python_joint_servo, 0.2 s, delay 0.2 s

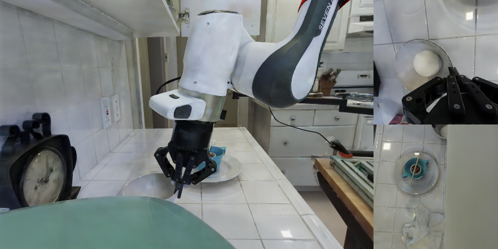R joints 9 19 9 -132 -27 163 -51, 544 191 74, 24 -1 -97, -97 -7 -24, 4. Camera 436 578 322, 21 -94 -25, -98 -21 -3
arm.servo_j([0.166, 0.328, 0.152, -2.309, -0.476, 2.839, -0.898])
arm.gripper.move(0.004)

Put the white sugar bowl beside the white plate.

arm.servo_j([0.201, 0.150, 0.116, -2.519, -0.543, 2.871, -0.669])
arm.gripper.move(0.000)
